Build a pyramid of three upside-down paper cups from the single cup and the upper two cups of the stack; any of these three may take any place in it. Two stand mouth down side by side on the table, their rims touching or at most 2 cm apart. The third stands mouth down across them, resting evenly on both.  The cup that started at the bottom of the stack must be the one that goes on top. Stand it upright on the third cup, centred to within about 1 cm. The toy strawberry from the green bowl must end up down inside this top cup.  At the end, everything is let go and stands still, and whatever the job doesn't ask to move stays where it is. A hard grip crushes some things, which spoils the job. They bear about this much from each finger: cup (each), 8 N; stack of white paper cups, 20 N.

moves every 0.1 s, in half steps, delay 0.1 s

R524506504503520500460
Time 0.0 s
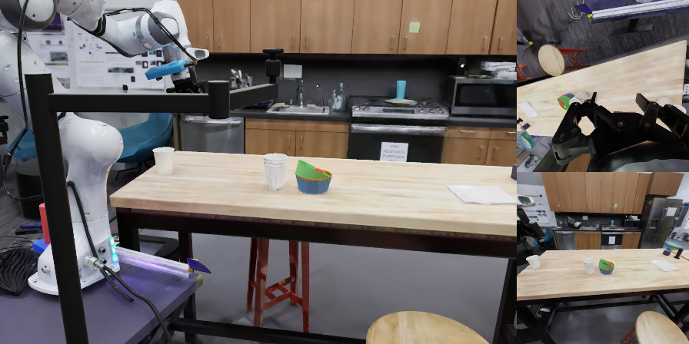C517 R452554576521598494413521545087e376475478

R550512509504540501460
R575518515509560503460
R594520524510572504460
R599522530510580504464
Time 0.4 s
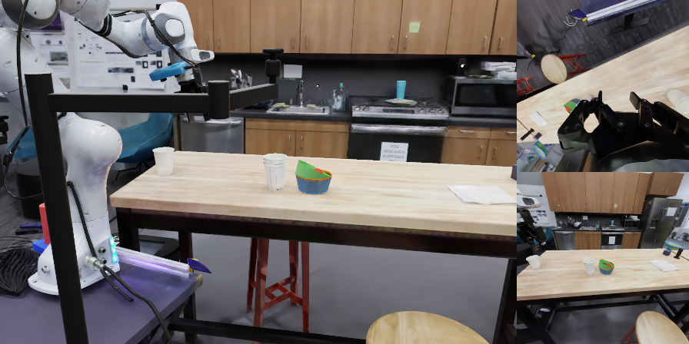C517 R457555575520598493424520561061e377474482

R599522533511582506474
R597522533511584506484
R594520533513584504493
R592520532511584503500
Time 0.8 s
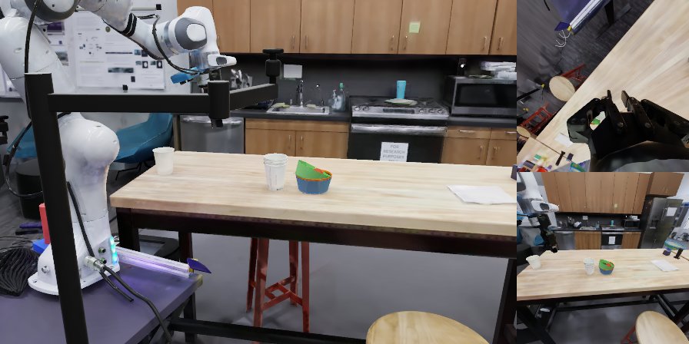C517 R470559578515598490454515588030e384471494

R591518530511584503500
R588518530513584504500
R589518529513584504500
R592518529513584504500
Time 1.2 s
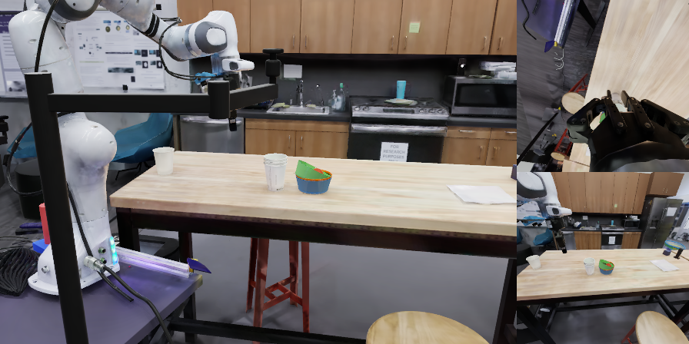C517 R482562580509599490494510599030e392470505

R592518529513584504500
R595520529511584503500
R596520530511584503500
R599520530511584503500
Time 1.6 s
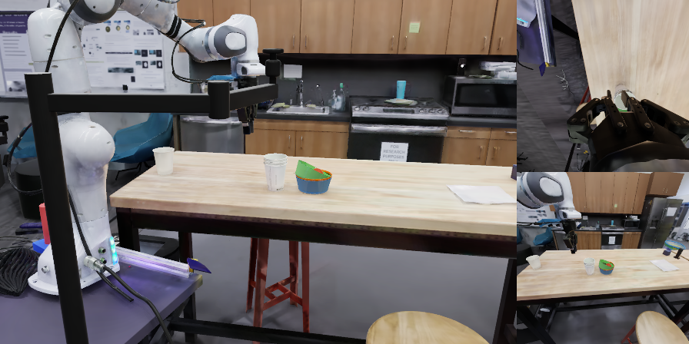C517 R494565583504600493536505593030e402471512

R602520530514584503500
R601530529511580503500
R598538529511574503500
R570552523507552501500
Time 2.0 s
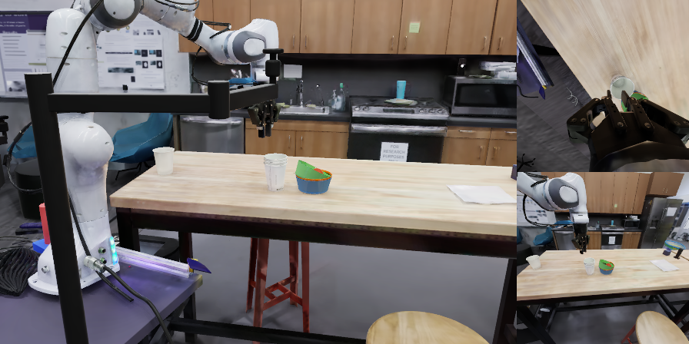C517 R507568586501600497570502571030e411474519

R545562519506530500500
R523544514503516500500
R511522511503508500500
R507504507504506499500
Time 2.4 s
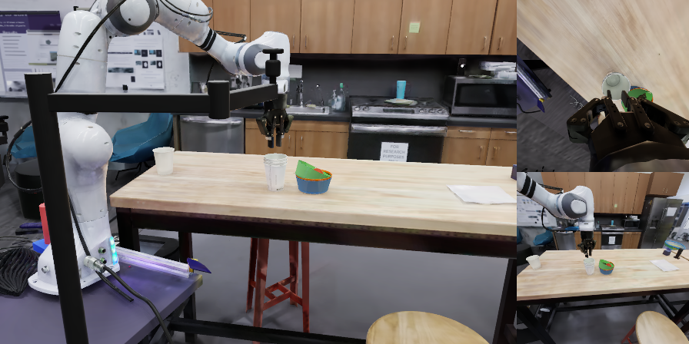C517 R514577587500600498580501560030e418477524

R506494506504504499500
R506492506504504499500
R504494504
R503494503
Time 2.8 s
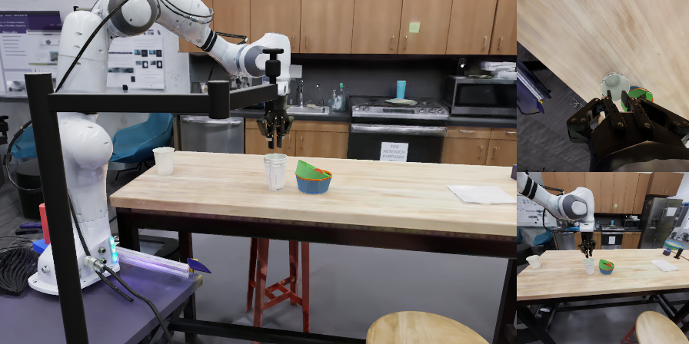C517 R514577588500600499581501559030e419478524

hold
hold
hold
hold
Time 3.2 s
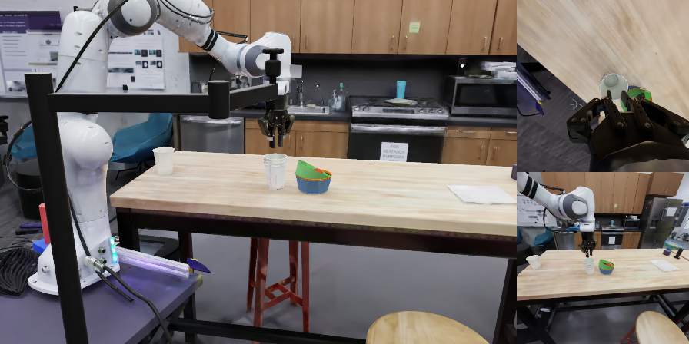C517 R515577588500600500582500558030e419478524

hold
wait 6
R499516499
R497530500
R499542501
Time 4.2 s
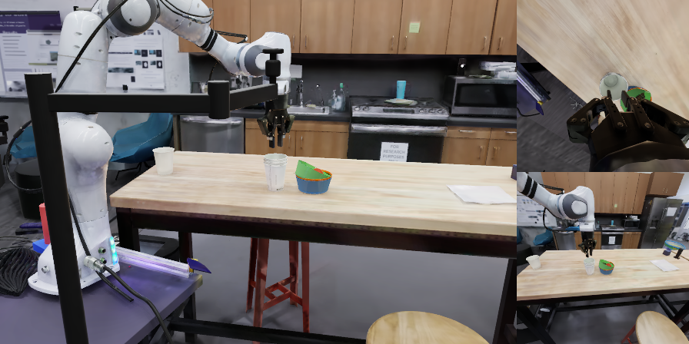C517 R515577588500600500582500558030e419478524

R500552503
R504556504
R506558506
R506544506
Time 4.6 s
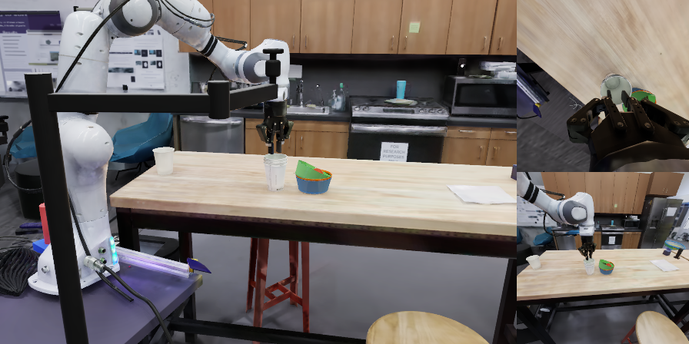C517 R514583588500600500582500558030e419478525

R506528506
R506516506500500500517
R506508506500500500517
R504508504500500500515
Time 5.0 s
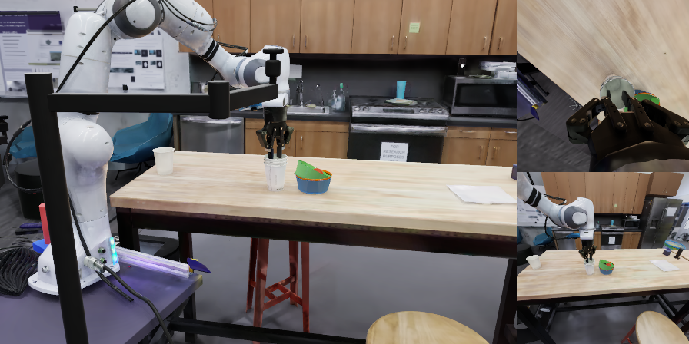C517 R514586588500600500582500558037e420479526

R504508504500500500506
R506508503
R506506503
R504504501
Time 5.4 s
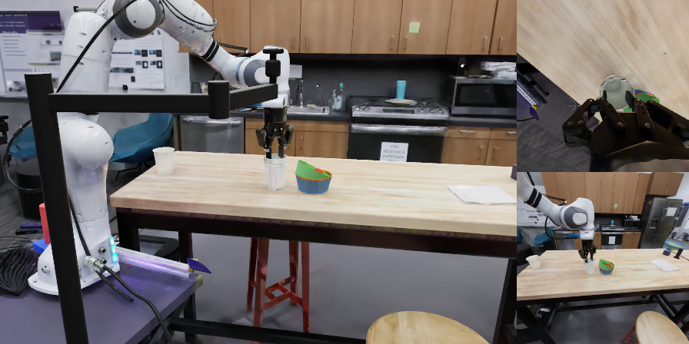C517 R514587588500600500582500558047e421479526

R504502501
R503498503
R503498503
R503498503
R501504501
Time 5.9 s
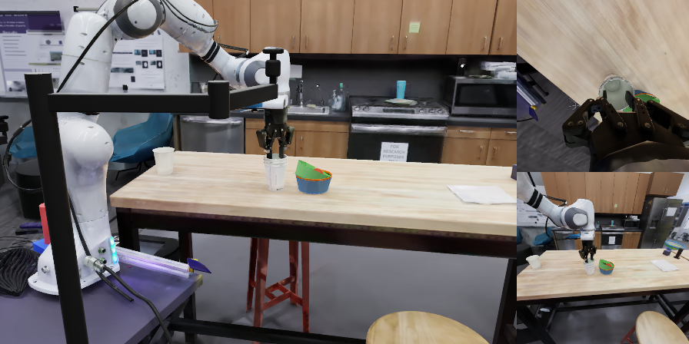C517 R514587589500600500582500558047e421479526

R500512500
R500516500
R500518500
R500518500
